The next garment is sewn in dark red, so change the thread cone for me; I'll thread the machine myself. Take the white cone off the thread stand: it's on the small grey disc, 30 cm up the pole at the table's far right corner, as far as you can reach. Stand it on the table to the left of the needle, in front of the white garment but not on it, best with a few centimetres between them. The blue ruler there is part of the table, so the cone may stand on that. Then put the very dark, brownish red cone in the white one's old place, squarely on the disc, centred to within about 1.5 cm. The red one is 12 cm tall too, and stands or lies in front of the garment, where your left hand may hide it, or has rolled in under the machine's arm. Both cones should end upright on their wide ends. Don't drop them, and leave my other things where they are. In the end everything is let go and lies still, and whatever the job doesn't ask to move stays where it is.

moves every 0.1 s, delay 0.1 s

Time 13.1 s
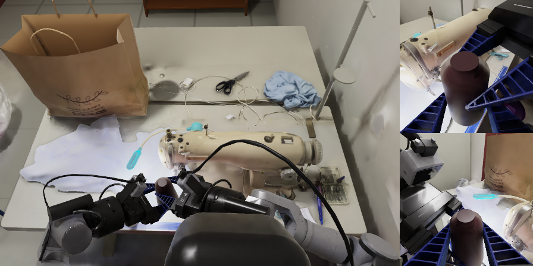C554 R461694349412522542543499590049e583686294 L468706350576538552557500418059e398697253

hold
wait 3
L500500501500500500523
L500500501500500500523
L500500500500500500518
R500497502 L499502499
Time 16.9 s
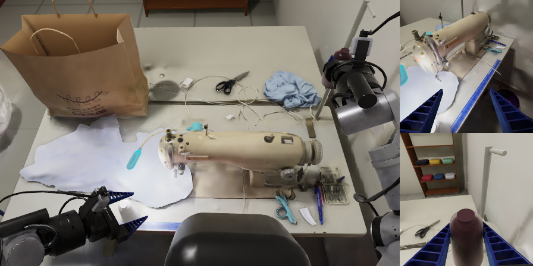C554 R598650433517521596598501482049e593655304 L449697337577537552557500418080e394691239

R543511535499511501490
R530512524499508500490
R519512514499505500490
R510513509
R507515506500502500490
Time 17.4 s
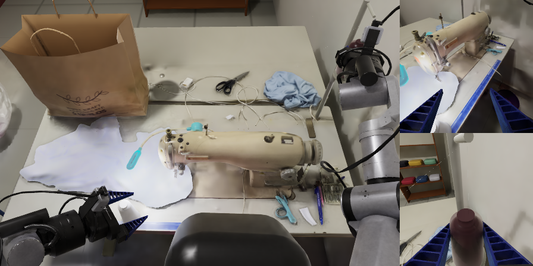C554 R611656445528522594596501471049e580647315 L449697337577537552557500418080e394691240

R504510503
R501503501
hold
hold
hold
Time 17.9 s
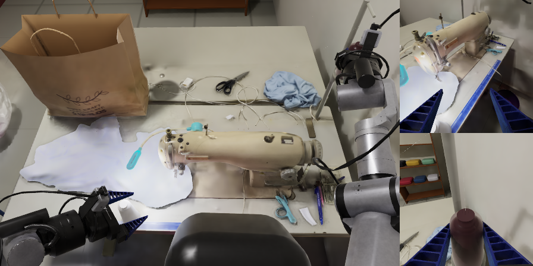C554 R612658446529521593595501470049e578646316 L449697337577537552557500418080e394691240

R500500500499500500526
R500500500499500500526
R500500500500500500520
R501502499
hold
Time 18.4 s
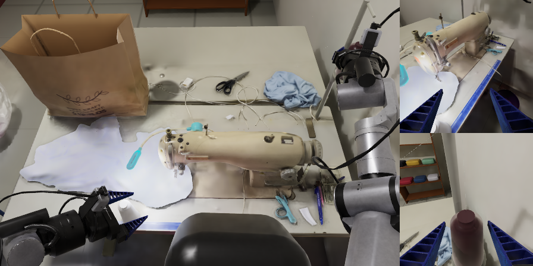C554 R611658446529522593595501470073e578646316 L449697337577537552557500418080e394691240

hold
hold
R497497488500500500514
R496497485500500500514
R491494479501499499508
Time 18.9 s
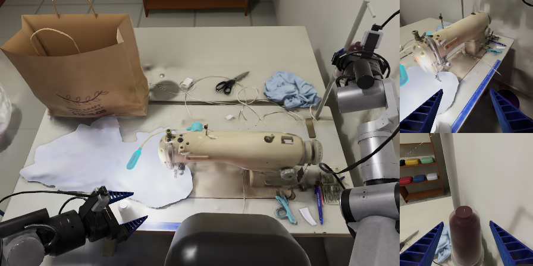C554 R611658442530522593595501469086e584650312 L449697337577537552557500418080e394692240

R486490466
R485488457
R484489462
R486490468
R492494482
